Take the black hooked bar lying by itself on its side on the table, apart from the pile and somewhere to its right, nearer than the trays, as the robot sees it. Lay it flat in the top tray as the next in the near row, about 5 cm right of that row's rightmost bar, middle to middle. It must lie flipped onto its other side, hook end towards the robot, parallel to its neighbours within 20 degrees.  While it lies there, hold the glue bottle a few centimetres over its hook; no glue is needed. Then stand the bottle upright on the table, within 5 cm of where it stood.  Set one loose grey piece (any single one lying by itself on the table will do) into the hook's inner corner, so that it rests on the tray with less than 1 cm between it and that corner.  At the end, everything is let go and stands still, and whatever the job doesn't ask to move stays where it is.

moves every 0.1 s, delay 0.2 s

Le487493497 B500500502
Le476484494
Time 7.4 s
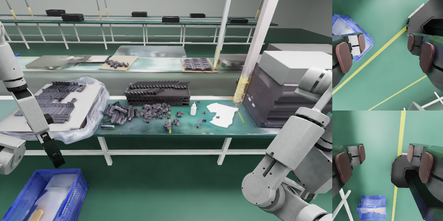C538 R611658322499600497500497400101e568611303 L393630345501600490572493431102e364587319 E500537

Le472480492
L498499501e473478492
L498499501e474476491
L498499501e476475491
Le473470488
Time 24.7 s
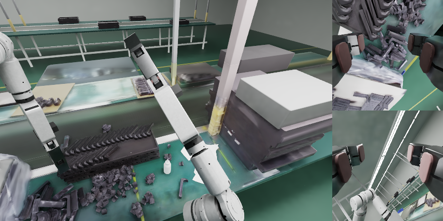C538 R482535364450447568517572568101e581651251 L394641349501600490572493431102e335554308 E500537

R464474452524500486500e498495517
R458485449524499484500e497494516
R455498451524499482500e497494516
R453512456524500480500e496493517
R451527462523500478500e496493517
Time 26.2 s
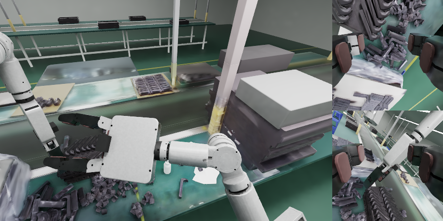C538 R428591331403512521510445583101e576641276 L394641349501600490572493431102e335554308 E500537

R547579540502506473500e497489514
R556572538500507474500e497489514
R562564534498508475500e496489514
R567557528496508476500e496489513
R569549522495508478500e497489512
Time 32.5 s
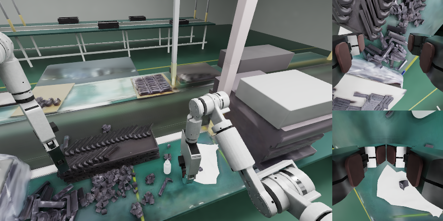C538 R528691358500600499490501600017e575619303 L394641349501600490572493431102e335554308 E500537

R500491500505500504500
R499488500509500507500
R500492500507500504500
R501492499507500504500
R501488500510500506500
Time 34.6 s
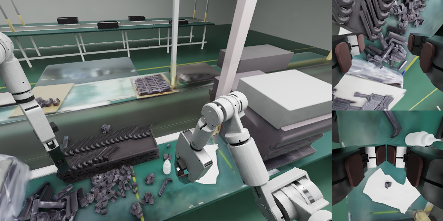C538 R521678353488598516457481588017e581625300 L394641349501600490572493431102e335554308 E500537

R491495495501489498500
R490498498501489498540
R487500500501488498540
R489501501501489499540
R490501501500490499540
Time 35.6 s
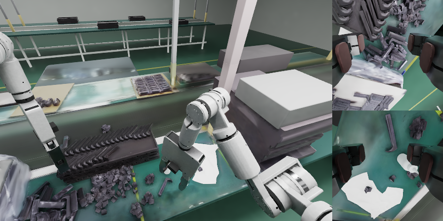C538 R511677352489598514426482565101e577620304 L394641349501600490572493431102e335554308 E500537

R494500501500494499500
R494500501501495500500
R495500500501495500500
R496500500500495499500
R497500501500497499500e493499498
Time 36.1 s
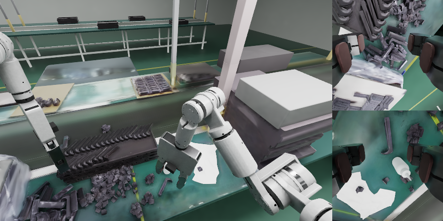C538 R507678352488598513419483556101e576618305 L394641349501600490572493431102e335554308 E500537

R497500501500497499500e494500497
R496500499500497500500
R497500500500497500500
R497500500
R497500500500498500500
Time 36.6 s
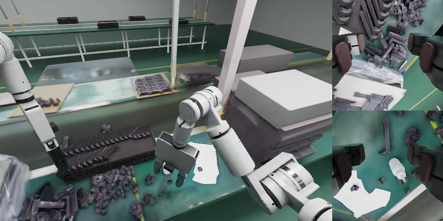C538 R506677353488598513415483550101e574617305 L394641349501600490572493431102e335554308 E500537

R497500500500497500500
R498500500500497499500
R498500500
R497500500501498500500
R497500500501497500500
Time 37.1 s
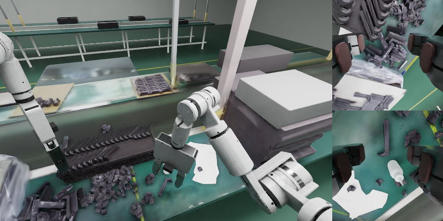C538 R504678352489599512413484547101e574617305 L394641349501600490572493431102e335554308 E500537

R498500500
R498500501500498499500e494499497
R498500501500497499500e494499497
R497499499
hold
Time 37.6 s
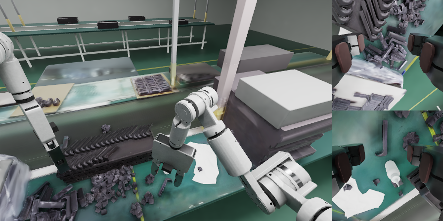C538 R503678353489599513411484542101e572617305 L394641349501600490572493431102e335554308 E500537

hold
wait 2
R498504500500499501460
R497508500499498502460
R498509500499498502486
R498509500499498502478
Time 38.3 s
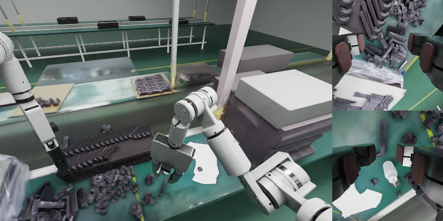C538 R502678353488598513410483540059e572617304 L394641349501600490572493431102e335554308 E500537

R499512500498499499500
R500514500497500497506
R501514500496500497500
R500509500497500498500
R500508500497500497500
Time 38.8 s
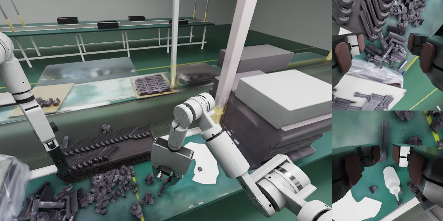C538 R501686352488599508409486539038e572618303 L394641349501600490572493431102e335554308 E500537

R499511500497500497500
R499513500497500497500
R500509499497500498506
R500505499
R500505500
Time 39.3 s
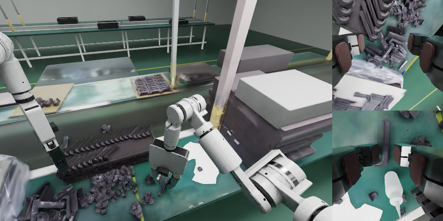C538 R501692352492600502409492540042e569614304 L394641349501600490572493431102e335554308 E500537

R500506500500500500506
R500506500
R500506500e497504495
R500506500e497504495
R499504499500500500482
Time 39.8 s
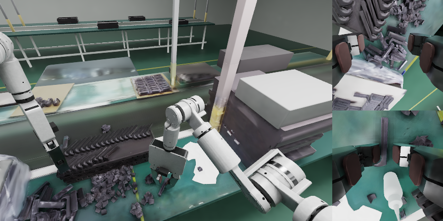C538 R501694353493600502409493540039e568614304 L394641349501600490572493431102e335554308 E500537

R500501500500500500477
hold
hold
hold
hold
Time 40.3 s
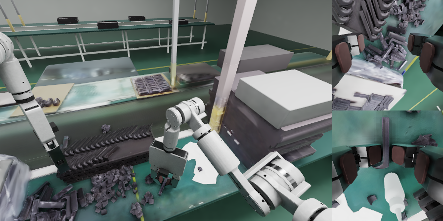C538 R501695353493600502409493540018e568615303 L394641349501600490572493431102e335554308 E500537

R500497500
R500494500
R499489500502500501500
R500486500503500502500
R500486500502500502500
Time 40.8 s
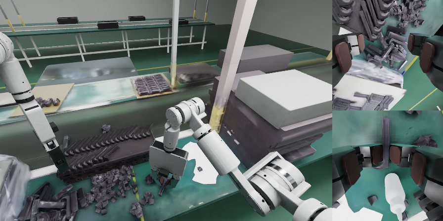C538 R501694353493600502409492540018e568615303 L394641349501600490572493431102e335554308 E500537

R501486500502500502500
R500485500504500504500
R500486500505500505500
R501487499506500505500
R501486499506500505500
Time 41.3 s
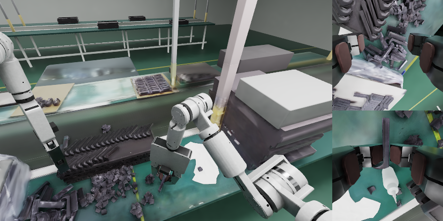C538 R501686353488599509409485539018e571618302 L394641349501600490572493431102e335554308 E500537

R501492500503500503500
R501498500
hold
hold
hold
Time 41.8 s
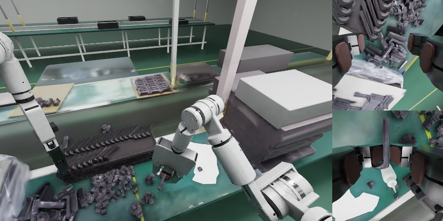C538 R501682353482597515410478537018e575623300 L394641349501600490572493431102e335554308 E500537

R495499495498501503500e500502498
R481497480493504509500e500507492
R464491462486509517500e500513486
R451479450478512525500e501518480
R446462447472516531500e501521474
R450441453467520535500e502524468
R462423466463522537500e502525464
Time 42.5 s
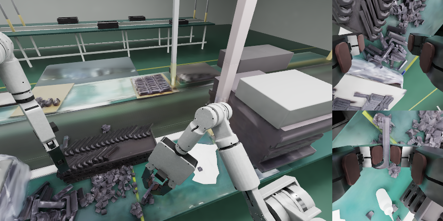C538 R483674336454589496426464557018e575629293 L394641349501600490572493431102e335554308 E500537

R482411487460524538500e503524461
R508407508460524537500e504522459
R535412526461524536500e505520458
R558423539464523534500e506518457
R576441543468522531500e507515460
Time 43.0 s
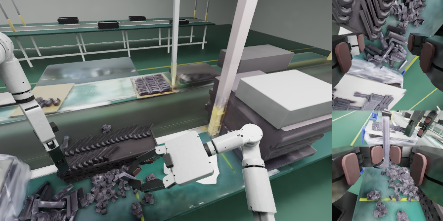C538 R473629328405526486482488598018e576641274 L394641349501600490572493431102e335554308 E500537

R583457539473519527500e506512463
R578473531479515522500e506509469
R563484522485512516500e504506477
R539493512491507510500e502503485
R515498504497503504500e501501494
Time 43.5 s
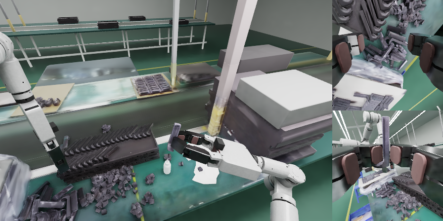C538 R512603346405476519510536593018e579648257 L394641349501600490572493431102e335554308 E500537

R502500500
hold
hold
hold
L516500503500503496500e503504504
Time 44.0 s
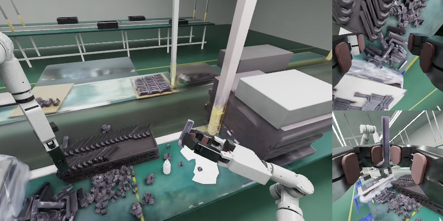C538 R518602348407471525512541591018e579648253 L394641349501600490572493431102e335555309 E500537

L560501508501510486500e512517513
L615497511502518473500e524535523
L658483507503524462500e536552528
L600486501501514475500e524534517
L604470496501513471500e528540513
L646437498505518455500e543561514
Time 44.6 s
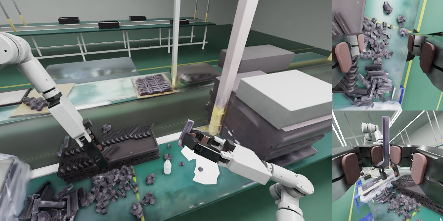C538 R519602348408471525512541591018e579648253 L442638352537592488543472414102e345569316 E500537

L596455496503511470500e531542509
L576446498502506471500e530541502
L587419505504506461500e539552499
L570420508502503463500e539550496
L536450509500500478500e524531495
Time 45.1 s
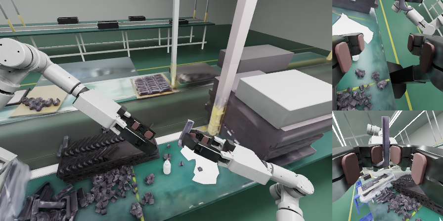C538 R518602348407471525512541591018e579648253 L494609351581555481503464407102e360591320 E500537

L512481503500500492500e510512497
L502496501
hold
hold
hold
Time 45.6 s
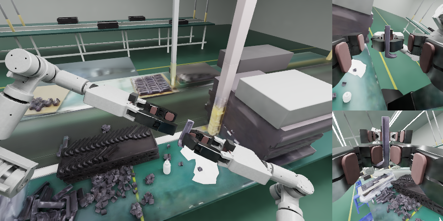C538 R518602348407471525512541591018e579649253 L509592353593531480492465407102e370603319 E500537

hold
L506499499499499500460
L511498498498499500460
L513496498499500500487
Re512503497 L513497498499500500479
Re514504496 L513496498
R500502499 L513497498498500500500
L513499498
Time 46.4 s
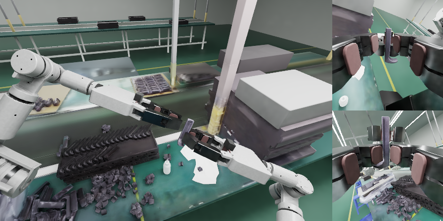C538 R518602348408471525512540591018e581649252 L514591353593531481493463407043e373603320 E500537

L512502497
L511503497500500500507
Re513503497 L511504497
Re513503497 L507502498500500500487
L503500499500500500490
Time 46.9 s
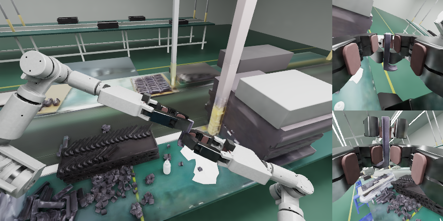C538 R518602348408471525512541591018e582650251 L520591352593530480493462408041e376603321 E500537

L502500500
L503501500e497496501
L505502499500500500488e497496501
Re509502499 L506503498500500500491
Re510502499 L504501499500500500507
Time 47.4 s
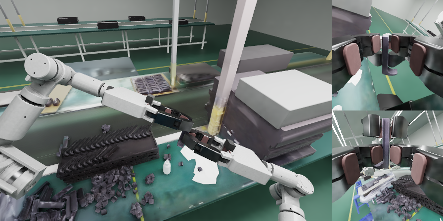C538 R518602348408471525511541591018e584650250 L523592351593530480493462408024e377603321 E500537

hold
R500499500500499500523
R500499501500500500524 L500500500499500500505
R500500501500500500508
hold
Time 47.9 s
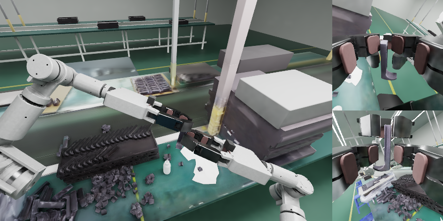C538 R518602348407471525511541590039e586651249 L524593351593530480493462408017e377603321 E500537

R504501499 L496498501
R508502498500500500505 L492497502
R509502498 L491497502
R507502499 L493497501
R506501499500500500540e509501498 L494497501
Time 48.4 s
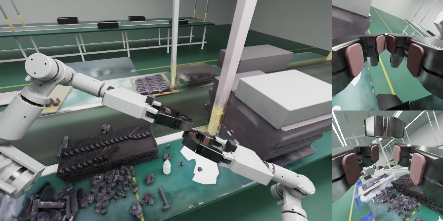C538 R520603347407471524511541591039e588651249 L523591351593530480492462408017e376603321 E500537

R505500499500500500540e508501498 L494496501e493493501
R505500499500500500539 L495496502e493493501
R505500499500500500525 L495497502
R504500499500500500509 L496497501
R503499499 L496497501
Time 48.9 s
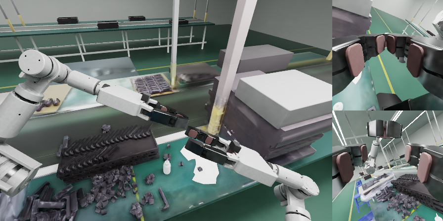C538 R523603347407471524511540591097e591652249 L519590351593530480492462408018e373601321 E500537

R503499500 L497498501
R503500500 L497499501
R503500499 L497498501
R502500499 L497498501
R502500500 L498498500
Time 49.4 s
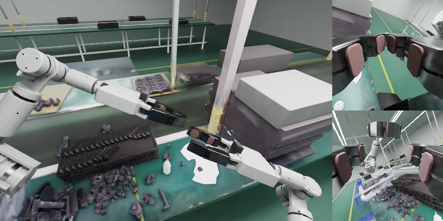C538 R525603346407471525511540591101e592652249 L518589352593530480492462408018e372600321 E500537

R502499500 L498498500
R502500500 L498498501
R502500500 L498498501
R502499499 L498498501
R502499499 L498498501
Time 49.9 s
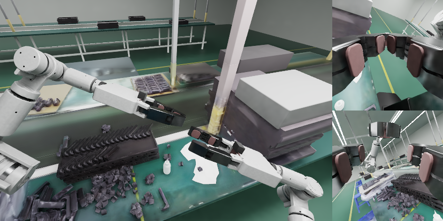C538 R526603346407471525511541591101e592652249 L517588352593530480492462408019e372600321 E500537

R503500500 L498499500e494495500
R503500500 L498499500e494494500
R502499500 L497499501
R502499500 L498498501
L498498500
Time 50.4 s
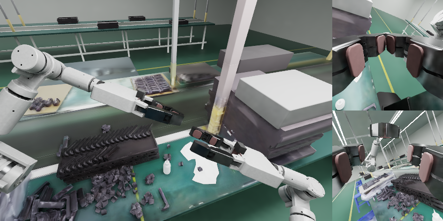C538 R527603346407471525511541591101e593652248 L515587352593530480492462408018e370598321 E500537

L499499500
hold
hold
hold
hold
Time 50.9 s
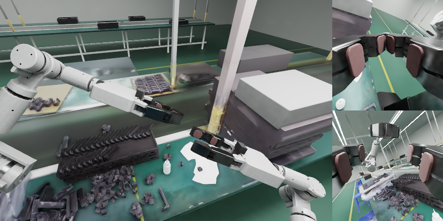C538 R527603346407471525511541591101e593652249 L515587352593530480492462408017e370598321 E500537

hold
hold
hold
hold
hold
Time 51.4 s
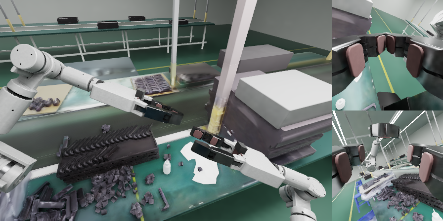C538 R527603346407471525511541591101e593652249 L515587352593530480492462408017e370598321 E500537

hold
hold
hold
hold
hold
